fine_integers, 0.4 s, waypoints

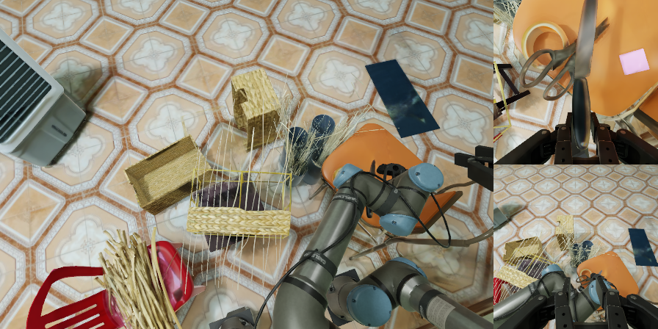R 279 -332 1067, 60 0 -80, -1 -100 0, 40. L 284 -393 553, 0 1 -100, -48 -88 -1, 28. Camera 241 98 1487, 33 -11 -94, -32 -95 0
27916,-33239,106691,29798,-90,9949,4003,28421,-39253,55335,-30393,7709,-10,2757

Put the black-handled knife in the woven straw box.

27863,-33282,106743,29801,-93,9953,4042,28722,-38738,56057,-30410,7689,-64,15
